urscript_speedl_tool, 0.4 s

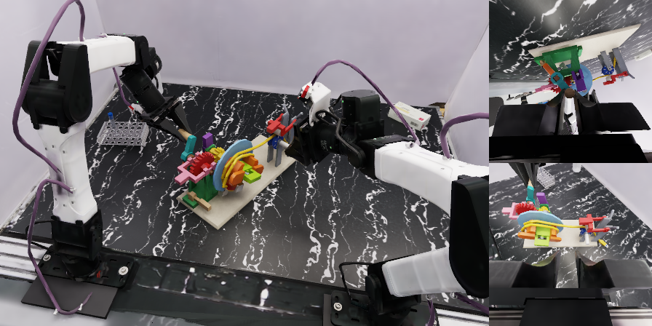R 112 540 626, -66 37 65, 69 -5 72, 33. L -149 572 701, 52 84 -17, 64 -25 73, 18. Camera 716, 0 69 72, 100 0 0

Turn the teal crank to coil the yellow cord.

speedl(in_tool([0.000, 0.000, 0.000, 0.00, 0.00, 0.00]), a=5) # right
rq_move(160) # right
speedl(in_tool([0.014, 0.010, 0.024, 0.00, -0.01, 0.01]), a=5) # left
rq_move(255) # left
